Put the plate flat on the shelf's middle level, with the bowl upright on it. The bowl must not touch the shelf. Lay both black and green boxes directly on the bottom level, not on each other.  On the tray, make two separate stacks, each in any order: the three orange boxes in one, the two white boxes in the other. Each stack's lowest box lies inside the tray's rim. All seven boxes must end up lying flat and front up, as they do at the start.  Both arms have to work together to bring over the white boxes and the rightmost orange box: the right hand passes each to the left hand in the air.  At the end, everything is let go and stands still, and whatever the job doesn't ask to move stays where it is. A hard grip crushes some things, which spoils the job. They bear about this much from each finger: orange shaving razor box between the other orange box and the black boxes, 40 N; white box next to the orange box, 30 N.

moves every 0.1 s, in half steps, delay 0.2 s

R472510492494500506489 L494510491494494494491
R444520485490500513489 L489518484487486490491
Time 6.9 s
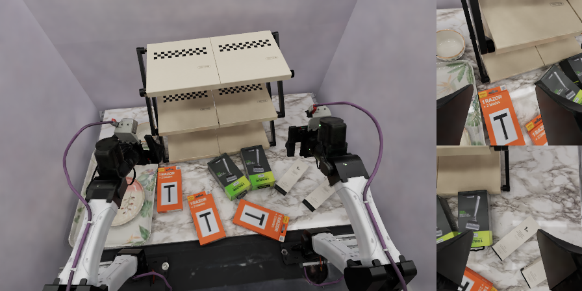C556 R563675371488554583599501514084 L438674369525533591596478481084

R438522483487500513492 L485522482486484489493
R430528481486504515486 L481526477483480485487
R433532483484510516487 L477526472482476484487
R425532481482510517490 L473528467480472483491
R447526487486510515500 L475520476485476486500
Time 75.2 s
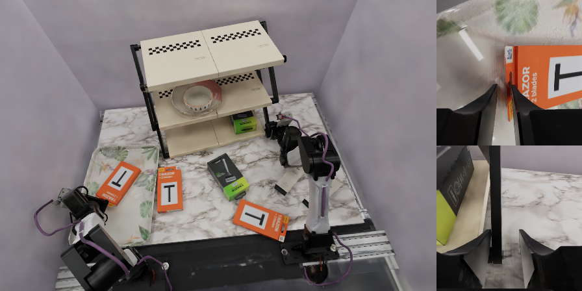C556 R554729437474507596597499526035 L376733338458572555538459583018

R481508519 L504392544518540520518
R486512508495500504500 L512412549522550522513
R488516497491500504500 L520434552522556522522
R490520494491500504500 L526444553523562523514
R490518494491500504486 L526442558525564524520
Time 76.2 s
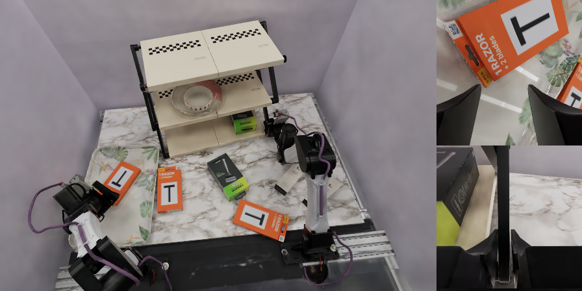C556 R551730440472507596596501528013 L391725340490572569573458554066

R510506499498504499488 L526444565529566522509
R507506500498504499488 L528444566530566523505
R510506487498506499490 L531448565529566522505
R512508477498508499490 L532450564530566520500
R516506465498510499490 L532452564530564520500
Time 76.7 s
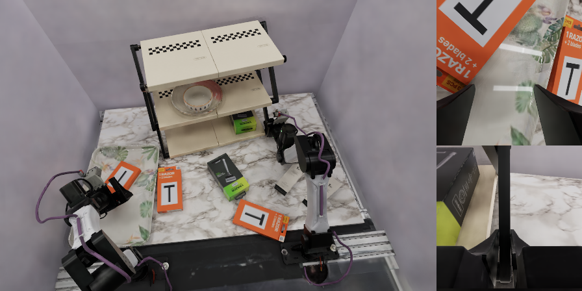C556 R550730440472507596596501528012 L400725342512571569587458527079

R521506454498512499490 L532454564531564519500
R519506449496512500490 L534456563530564516500
R520506447494512499490 L534458563530564516500
R521506450494514499490 L536460561529564513500
R524506449494514499490 L538462560529564513500
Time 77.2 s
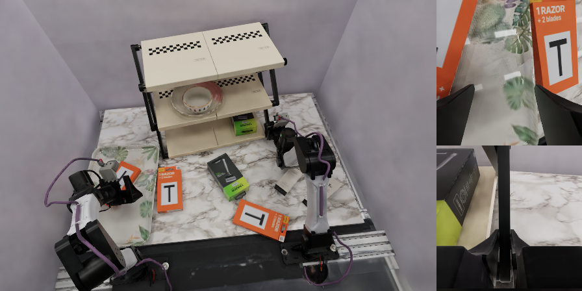C556 R551730436475505597597501525012 L411725345537571560591461490081

R525506450494514499490 L540464561531564511500
R528506449494514499490 L541466560530562509500
R531504449495516497490 L542468558530562509500
R531504449497516498490 L544468559528562508500
R531504449497516498490 L545470560529562506500
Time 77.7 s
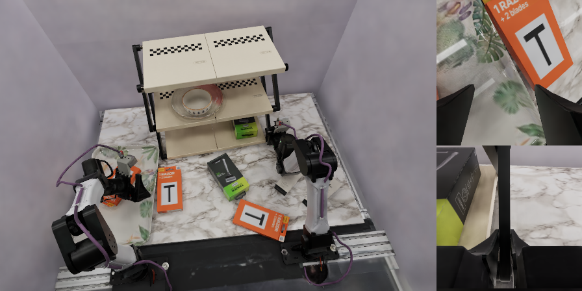C556 R552730429480506598598501520012 L420725348555571544582463456081

R533504450497516498490 L547472558527562505500
R531504460495514497490 L548476557527560502500
R529504471494512499490 L549476555525560501500
R526504481494510499490 L550478556525560501500
R525504485495510497490 L550480556523558500500
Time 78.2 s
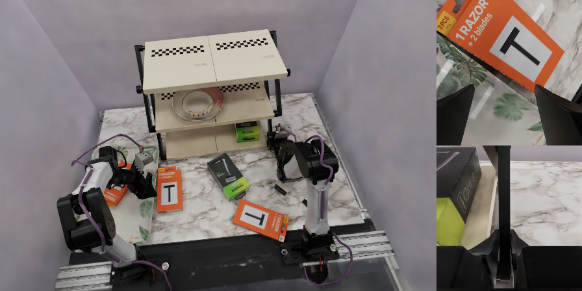C556 R553730422484505599599501516012 L429725351566572522561466428081

R525504485495510497490 L536480549523542500500
R525504485495510497490 L530482546522536499500
R525504485495510497490 L525484543521532501500
R525504485495510497490 L524484549521532501500
R525504485495510497490 L522488548521528501500
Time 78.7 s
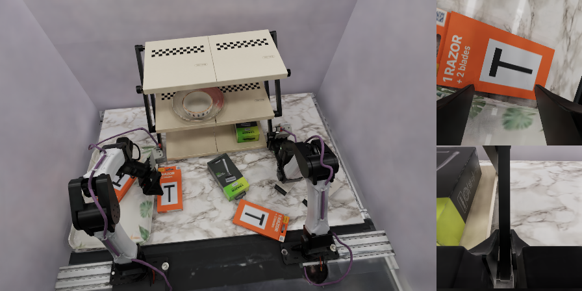C556 R553730422484505599599501516012 L437725353570572502536467413081

R525504485495510497490 L520490545520524502500
R525504485495510497490 L516490543518520501500
R525504485495510497490 L514490546520520502500
R525504485495510497490 L516492547518520501500
R525504485495510497490 L514492546518518501500
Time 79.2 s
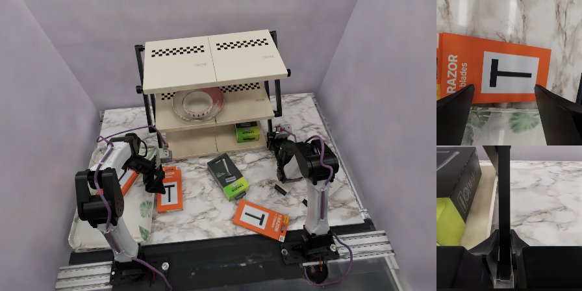C556 R553730422484505599599501516012 L441725354569572492522468408081

R525504485495510497490 L509492543518512501500
R525504485495510497490 L506492541519508500500
R525504485495510497490 L503490542519504500500
R525504485495510497490 L502490543519502500500
R525504485495510497490 L502490543519502500500
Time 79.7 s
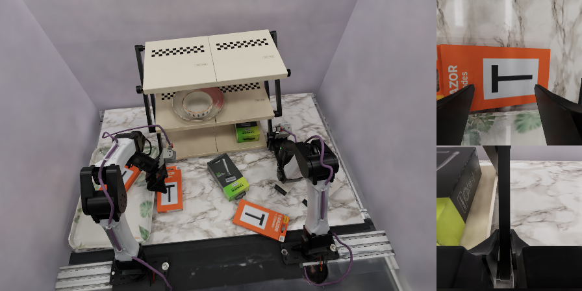C556 R553730422484505599599501516012 L443725355568572486515468406081

R525504485495510497490 L502490543519500500500
R525504485495510497490 L503492542517500499500
R525504485495510497490 L502498532513500498500
R525504485495510497490 L502500520508500498500
R525504485495510497490 L503502511
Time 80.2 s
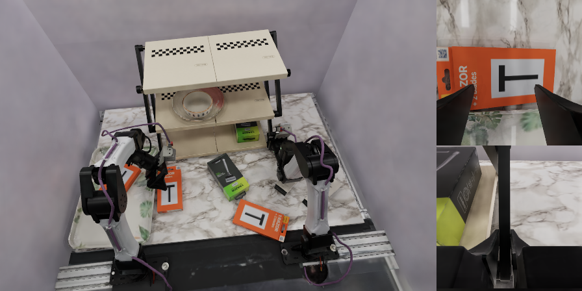C556 R553730422484505599599501516012 L443724358568573490514473405081

R525504485495510497490 L502500504
R525504485495510497490
R525504485495510497490
R525504485495510497490 L504498498
R525504485495510497490 L504498498
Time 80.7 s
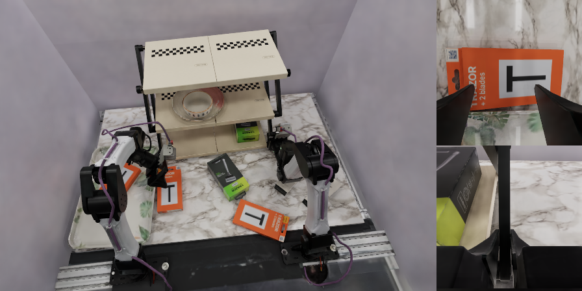C556 R553730422484505599599501516012 L443724360568573492514476404081

R525504485495510497490 L504498498
R525504485495510497490
R525504485495510497490
R525504485495510497490
R525504485495510497490
R525504485495510497490
R525504485495510497490
R525504485495510497490
R530504481495510497490
R534504478495510497490
R539504477495510497490
R542504476495510497490
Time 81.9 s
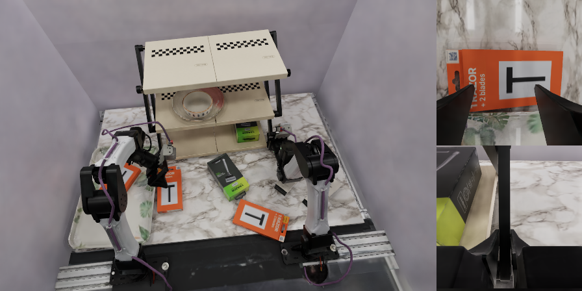C556 R553730422484505599599501515012 L443724361568573492514476404081

R545504476495510497490
R549504476497508498490
R547504480497508498490
R545504483497508498490
R544504485495510497490
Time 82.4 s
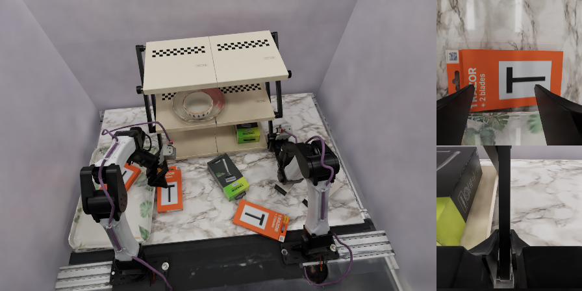C556 R553730420484506599599501516012 L443724361568573492514476404081

R544504485495510497490
R544504485495510497490
R544504485495510497490
R544504485495510497490
R544504485495510497490
R544504485495510497490
R543504486495510497490
R543504486495510497490
R543504486495510497490
R543504486495510497490
R500500500500500500490
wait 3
R504500500500500500514 L497508517504500500500
R504500500500500500514 L494514536507500500500
R503500499500500500528 L494522552513502498500
R500496500502498501516 L493524570517502499500
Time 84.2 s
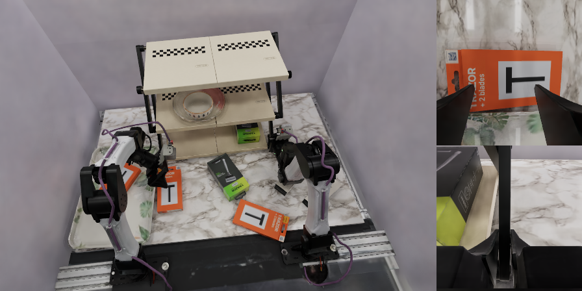C556 R554730420484506599599501515018 L443724360568572491514476404081

R494496499503498499511 L493522578523502497500
R489496498 L493518582525502497500
R492492479497496498500 L494510564523502497500
R500488458490500497500 L494504548518502497500
R503472434478502494500 L494508529511500497500
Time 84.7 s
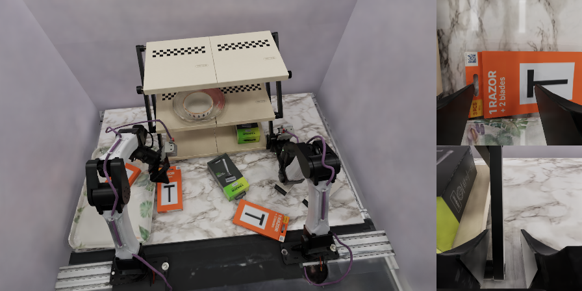C556 R556730420487506599599501513039 L443729369569572493513479403081

R504456420467502492500 L494514525508500498500
R499454443475500494500 L494514522507500497500
R498450445471500494500 L492518521504500498500
R502472436457500493500 L493520519501500498500
R502500436453500493500 L493516519
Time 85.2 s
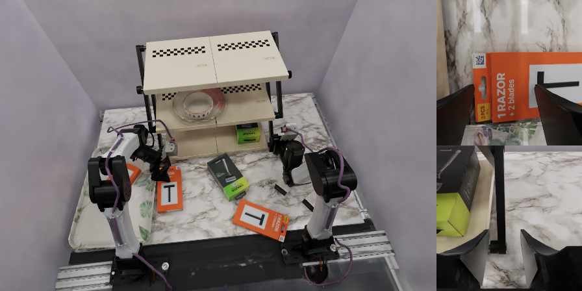C556 R557721411488515598599501512039 L443732370569572494512480403081

R498498422454502498514 L493516519499500497500
R494508413454504503514 L493516515497500498500
R493520414456504504510 L492514516497500498500
R493512407458506507515 L492512514
R493514403460508508514 L492508514
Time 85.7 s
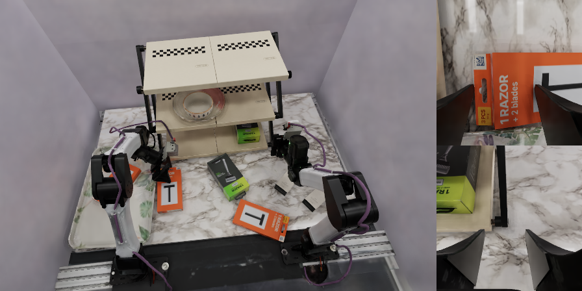C556 R558718401489535593599501512052 L444735371570571491512476404081

R493518400460510508510 L492506514
R491518394457510509511 L492506514
R493520391455510508510 L492506514
R495518396457510509508 L492506514
R490510396457510509506 L493506512
